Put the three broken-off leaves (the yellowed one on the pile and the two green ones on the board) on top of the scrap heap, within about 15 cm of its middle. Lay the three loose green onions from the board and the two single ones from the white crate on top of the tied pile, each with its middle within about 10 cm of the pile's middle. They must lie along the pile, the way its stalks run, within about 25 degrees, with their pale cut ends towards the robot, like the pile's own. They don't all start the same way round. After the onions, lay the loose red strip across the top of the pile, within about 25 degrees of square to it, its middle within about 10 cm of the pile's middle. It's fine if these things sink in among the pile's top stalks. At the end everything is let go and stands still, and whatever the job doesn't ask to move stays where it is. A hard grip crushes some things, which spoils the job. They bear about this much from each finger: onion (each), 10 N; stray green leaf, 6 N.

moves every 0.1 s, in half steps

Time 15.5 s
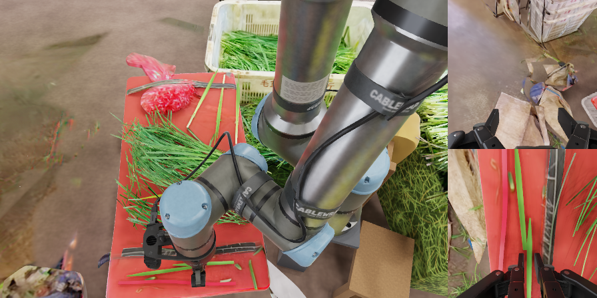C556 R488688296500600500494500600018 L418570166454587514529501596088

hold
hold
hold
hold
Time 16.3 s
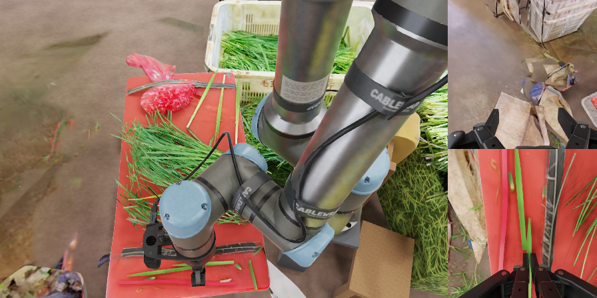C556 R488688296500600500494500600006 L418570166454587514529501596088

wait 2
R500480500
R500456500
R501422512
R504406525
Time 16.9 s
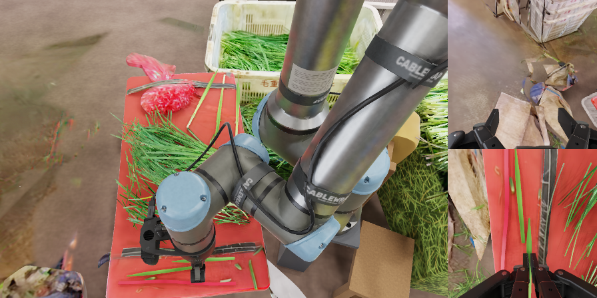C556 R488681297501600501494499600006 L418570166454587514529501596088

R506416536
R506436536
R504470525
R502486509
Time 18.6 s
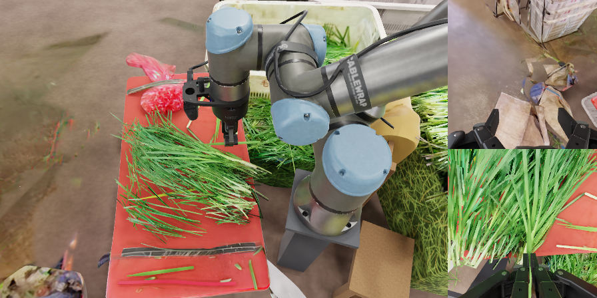C556 R504657359500600500494500600006 L418570166454587514529501596088

R594496627
R605504618
R610508615
R616514610
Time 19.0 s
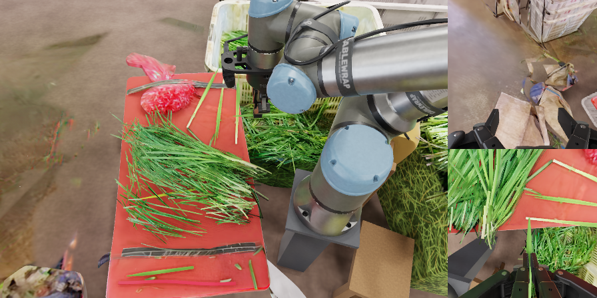C556 R526658384500600500494500600006 L418570166454587514529501596088

R616516610
R614532604
R609548600
R594580584
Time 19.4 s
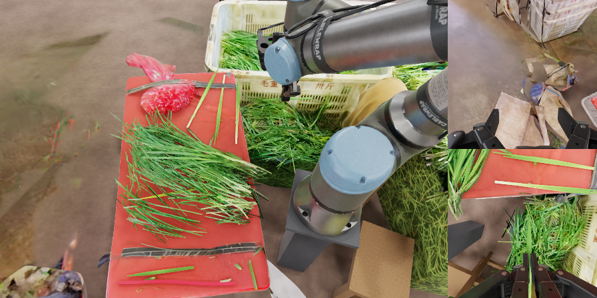C556 R546665403500600500494500600006 L418570166454587514529501596088

R581600574
R558624548
R544634534
R523644513
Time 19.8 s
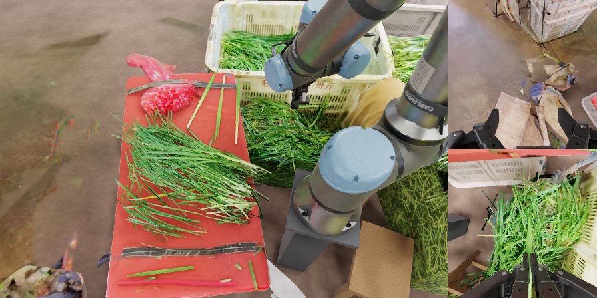C556 R556684412500600501494499600006 L418570166454587514529501596088

R512644506
R506638498
R507628499
R504598499
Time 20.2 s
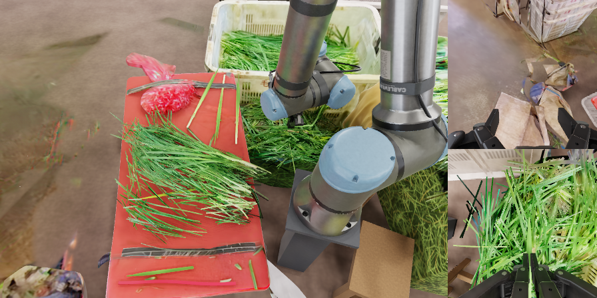C556 R557709413500600500494500600006 L418570166454587514529501596088

R503572500
R500534500
R502514499
hold
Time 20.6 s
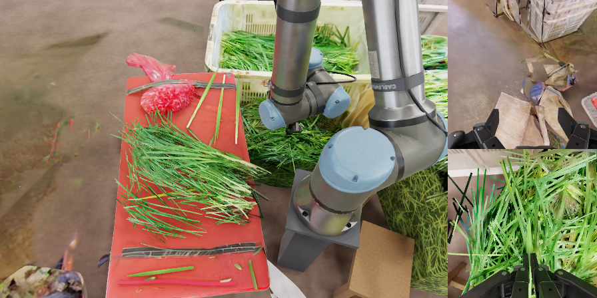C556 R558718413500600500494500600006 L418570166454587514529501596088

hold
R500498500500500500514
R500498500500500500510
R500498500500500500509
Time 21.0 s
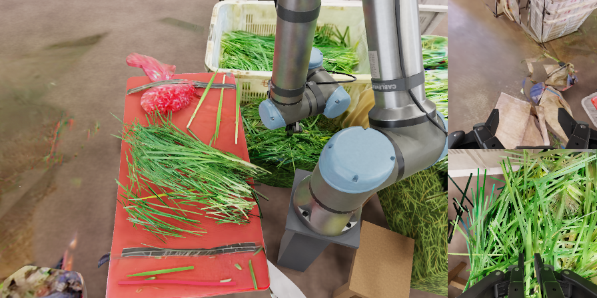C556 R558718413500600500494500600017 L418570166454587514529501596088

hold
hold
hold
R500470500
R499442498
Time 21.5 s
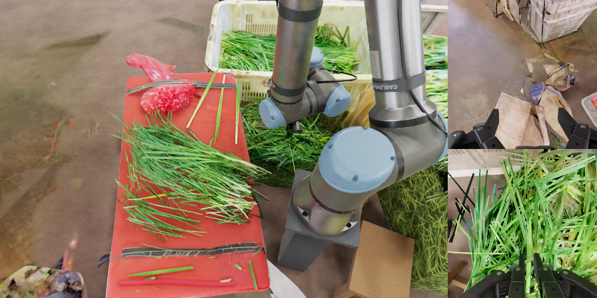C556 R558715413500600500494500600016 L418570166454587514529501596088

R497390500
R498364497
R493340495
R491340492
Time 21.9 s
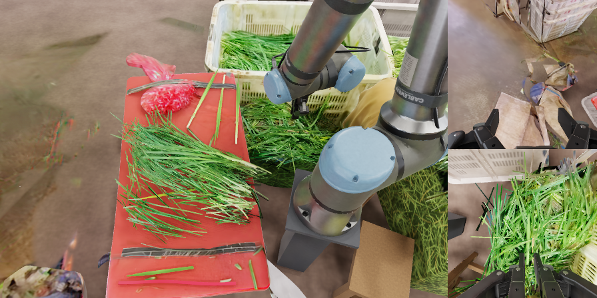C556 R558694412500600500494500600016 L418570166454587514529501596088

R475344481
R463348468
R434372442
R415392424
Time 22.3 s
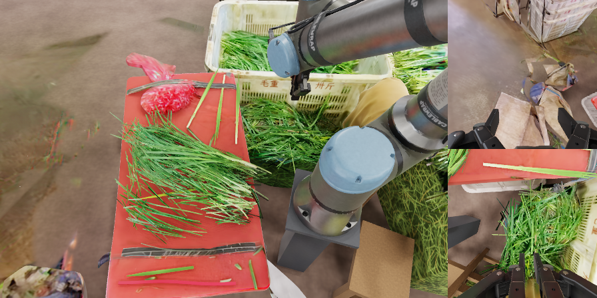C556 R552666407501600500494500600016 L418570166454587514529501596088

R393430406
R387454398
R382480392
R381490390
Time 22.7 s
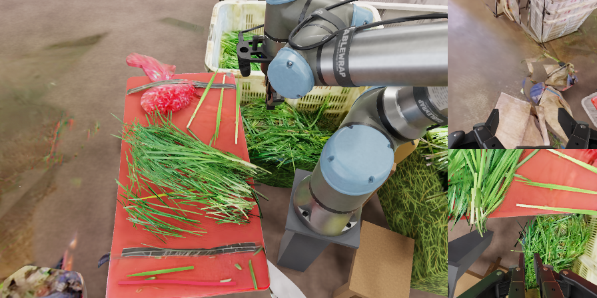C556 R529656386500600500494500600016 L418570166454587514529501596088

R381498387
R383498386
R388500382
R392502379
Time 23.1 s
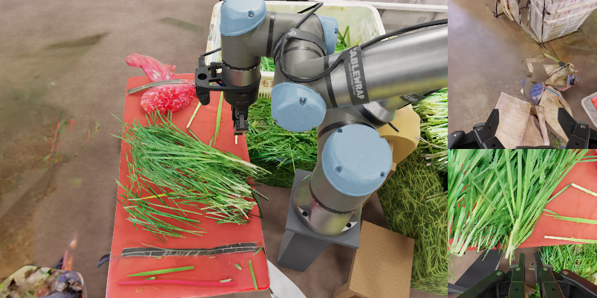C556 R508656365500600500494500600016 L418570166454587514529501596088

R397506375498498501500
R400510370
R410516365500496500500
R413518363
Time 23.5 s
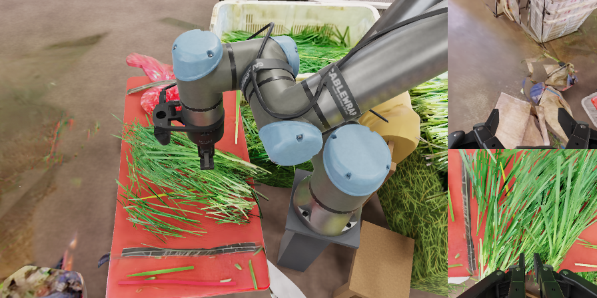C556 R490658341500600500492500600016 L418570166454587514529501596088

R423524360500496500500
R426526357
R434530354500496500500
R434530354500496500500
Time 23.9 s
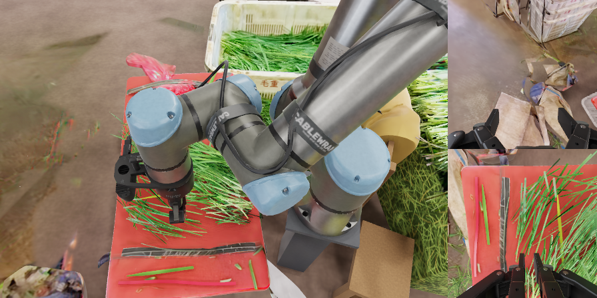C556 R477663315500600500490500599016 L418570166454587514529501596088

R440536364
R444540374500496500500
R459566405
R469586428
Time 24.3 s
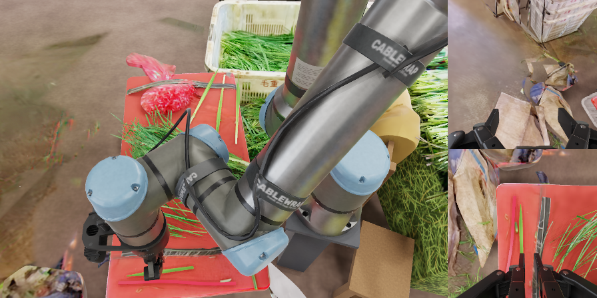C556 R467672295499600500488500599016 L418570166454587514529501596088

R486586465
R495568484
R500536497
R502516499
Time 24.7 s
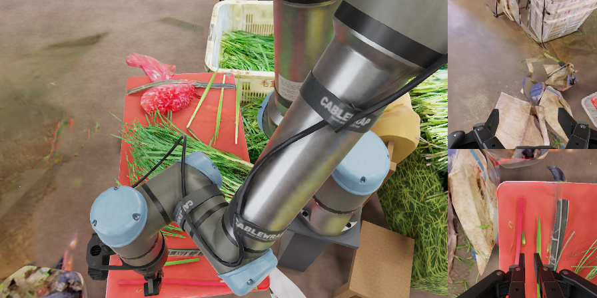C556 R466682291500600500488500599016 L418570166454587514529501596088

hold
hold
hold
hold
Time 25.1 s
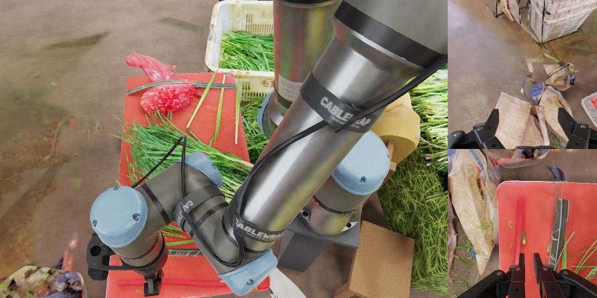C556 R466683291500600500488500599016 L418570166454587514529501596088

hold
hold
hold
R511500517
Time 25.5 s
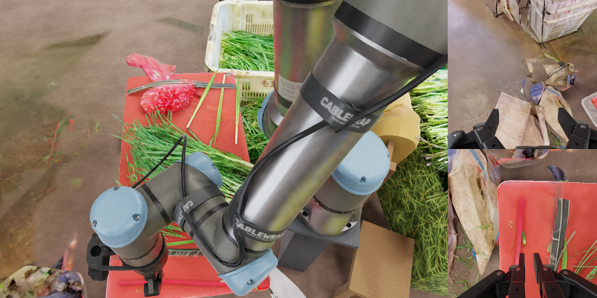C556 R466683291500600500488500599016 L418570166454587514529501596088

R520498535500498500500
R533494558
R536490566
R536490566
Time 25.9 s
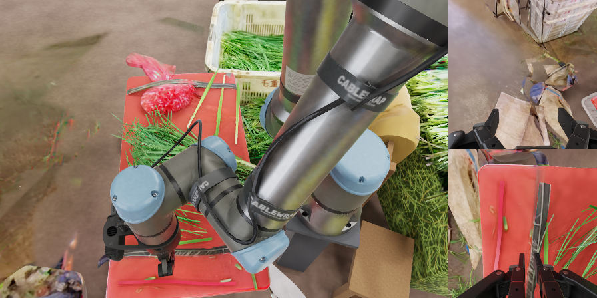C556 R472682301500600500487500599016 L418570166454587514529501596088

R530492558
R521502540
R514512527500498500500
R503512510
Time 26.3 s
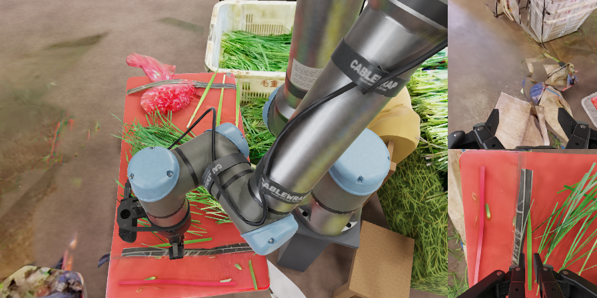C556 R476682308500600500486500599016 L418570166454587514529501596088

R502506506
hold
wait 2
R489510499498502501500
R479520496
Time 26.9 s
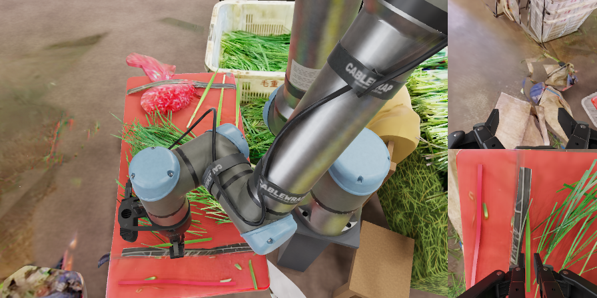C556 R475684309500600500487500599016 L418570166454587514529501596088

R482526496500504500500
R490524497
R497514500
R497508500
